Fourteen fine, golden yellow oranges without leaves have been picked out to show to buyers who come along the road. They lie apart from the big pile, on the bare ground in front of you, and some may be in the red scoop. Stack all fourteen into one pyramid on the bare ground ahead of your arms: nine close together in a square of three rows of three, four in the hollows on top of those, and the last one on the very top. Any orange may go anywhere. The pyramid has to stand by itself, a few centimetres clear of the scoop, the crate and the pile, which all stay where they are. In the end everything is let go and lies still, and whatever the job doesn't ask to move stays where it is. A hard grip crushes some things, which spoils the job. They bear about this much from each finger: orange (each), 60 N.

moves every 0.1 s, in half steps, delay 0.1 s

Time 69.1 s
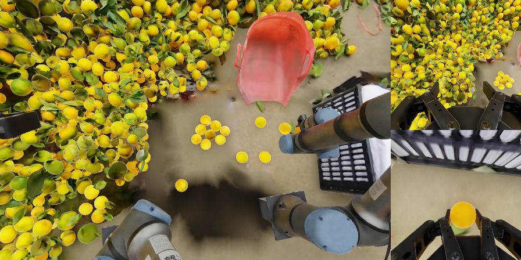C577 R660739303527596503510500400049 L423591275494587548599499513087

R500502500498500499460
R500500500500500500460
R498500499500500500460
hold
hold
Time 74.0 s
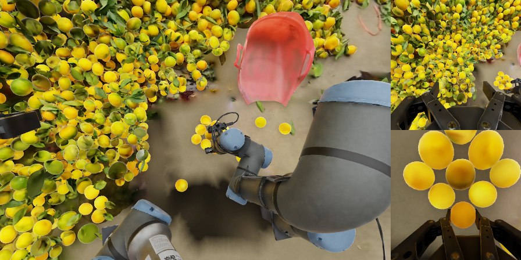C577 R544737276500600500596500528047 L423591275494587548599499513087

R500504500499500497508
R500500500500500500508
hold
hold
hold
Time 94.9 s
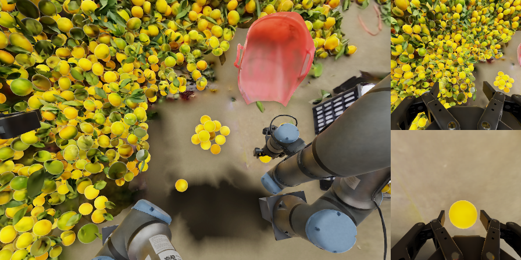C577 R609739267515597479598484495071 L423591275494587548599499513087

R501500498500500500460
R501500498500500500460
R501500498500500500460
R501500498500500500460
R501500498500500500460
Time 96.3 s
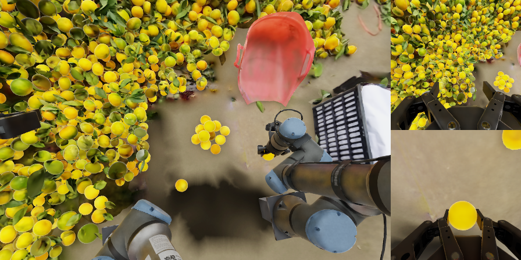C577 R605724270514597480599485497055 L423591275494587548599499513087

R477474518505494503490
hold
hold
hold
hold
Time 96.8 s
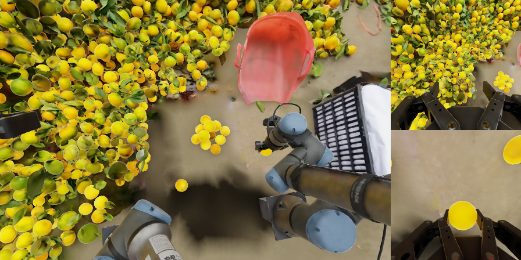C577 R601719274513598483599487501055 L423591275494587548599499513087

R440502541505488506490
R300508612517462517490
R316508601516466516490
R246514596520456521490
R281512560516462519490
R313510545513468516490
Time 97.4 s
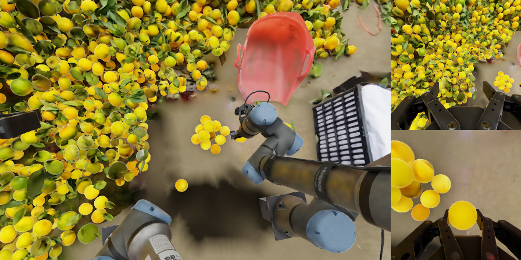C577 R554721295501600499596499529055 L423591275494587548599499513087

R454504507502492504490
hold
hold
hold
hold
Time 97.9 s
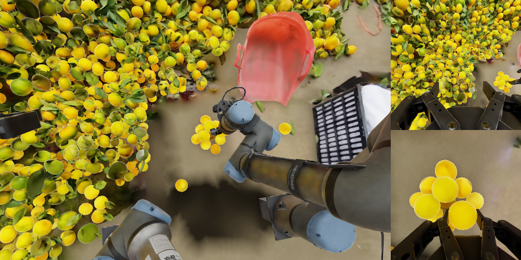C577 R548721296500600500595500532055 L423591275494587548599499513087

R501512503
R501522506
R500526507
R499528504
R499530502
R500522500
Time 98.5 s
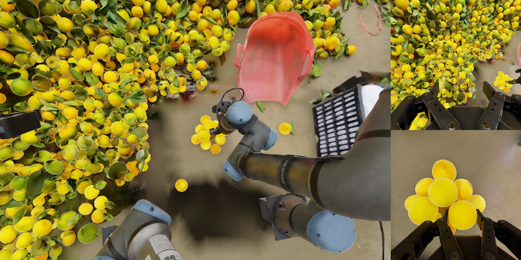C577 R548727297500600500595500532055 L423591275494587548599499513087

R499508502501500498514
R497500501501500498507
R497500501500500500507
R498498499
hold
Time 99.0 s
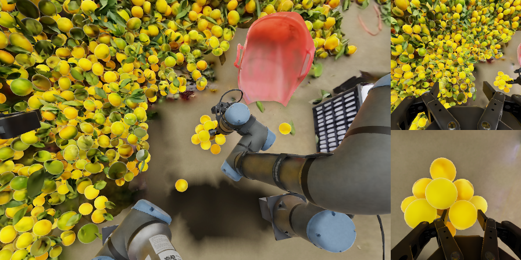C577 R548728297500600500595500532062 L423591275494587548599499513087

hold
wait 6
R500452500
R500404500
R478382472497500501511
R458398444492500502511
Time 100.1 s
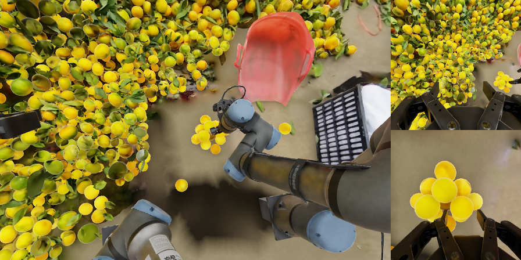C577 R548717296500600499595500532062 L423591275494587548599499513087

R463442452493500503510
R484474481
hold
hold
hold
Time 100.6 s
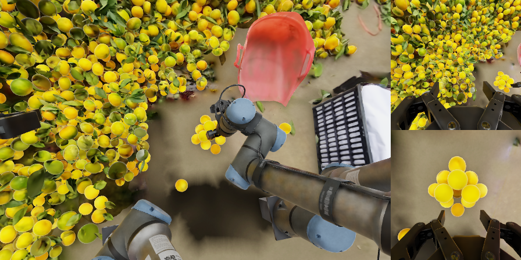C577 R542707289499600496595502532073 L423591275494587548599499513087

R475508483497500501500
R415526434492500504500
R345548358483500507500
R311564291475500507500
R325568254472500505500
R370560263473498501500
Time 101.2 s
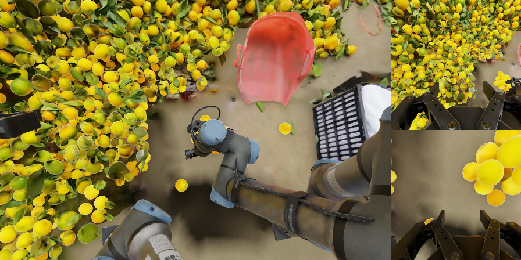C577 R516716262495599485595510531073 L423591275494587548599499513087

R426542329481498499500
R470520421491500499500
R494506481
hold
hold
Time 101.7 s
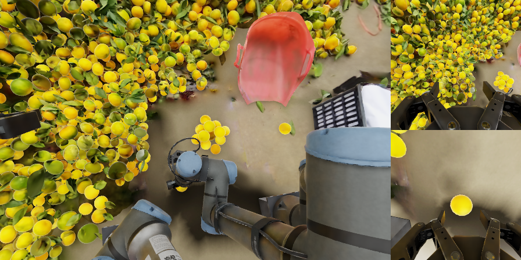C577 R502722235495597475594513530073 L423591275494587548599499513087

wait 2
R499512497
R499524494
R498532492
R498532492
R499522494
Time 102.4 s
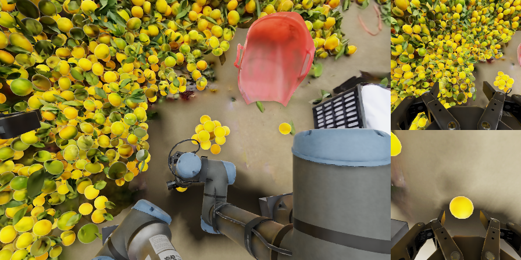C577 R502727233495597475594513530072 L423591275494587548599499513087

R499522494
R497526493
R498532492
R497532493
R499522494
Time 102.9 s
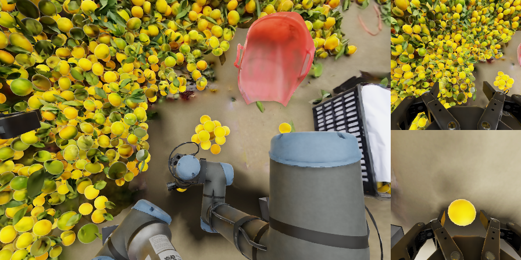C577 R502733232495597475594513530072 L423591275494587548599499513087

R498512496500500500460
R498502499500500500460
R500500500500500500460
R500500500500498500460
R500500500500498500460
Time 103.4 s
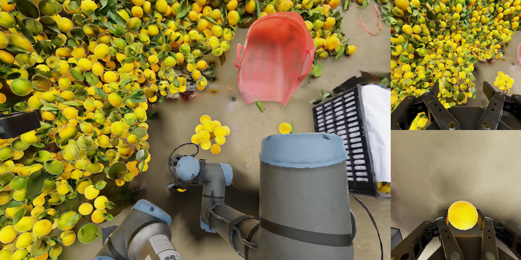C577 R502735232495597475594513530056 L423591275494587548599499513087

R500500500500500500460
hold
hold
hold
hold
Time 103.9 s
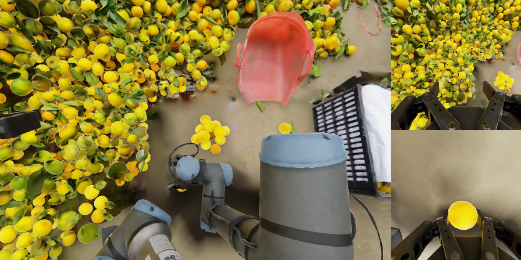C577 R502735232495597475594513530056 L423591275494587548599499513087

R500452510
R502406518
R522382545506500499490
R542396563509500497490
R536438549508502498490
R512474521
